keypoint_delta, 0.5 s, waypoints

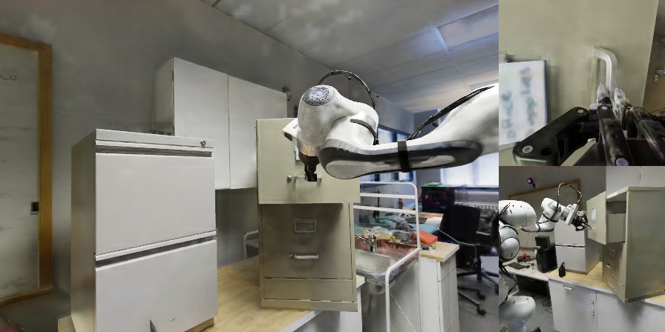R 201 16 820, 12 51 85, -5 86 -51, 13. Camera 552, 0 -3 100, 100 3 0

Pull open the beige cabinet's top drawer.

R491498397496509494497488508
